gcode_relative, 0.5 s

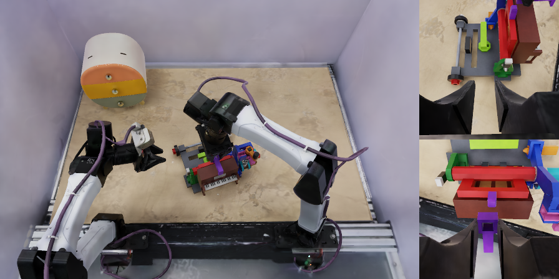R 209 -9 197, 18 11 -98, 34 -94 -4, 24. L 217 157 191, 32 -88 -35, -94 -35 0, 26. Camera -162 13 966, 49 -1 -87, -1 -100 0

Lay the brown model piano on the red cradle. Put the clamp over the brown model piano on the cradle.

T1 G91 G1 X0.0 Y0.1 Z1.5 A0.2 B0.1 C0.0 S0.0
T2 G91 G1 X-0.7 Y-0.3 Z0.0 A-0.1 B0.0 C-0.2 S27.5
